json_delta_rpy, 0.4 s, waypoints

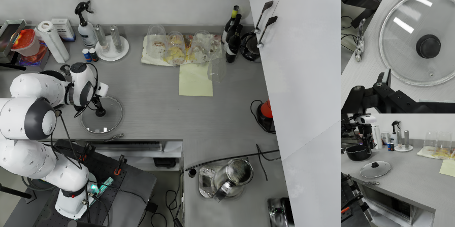R 390 97 168, 0 1 -100, 61 79 0, 88. Camera -71 -490 1360, 42 16 -89, 36 -93 0

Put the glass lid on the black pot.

{"arm": {"position": {"x": 15.8, "y": 30.6, "z": -27.0}, "rotation": {"roll": -0.5, "pitch": -0.3, "yaw": -3.8}}}
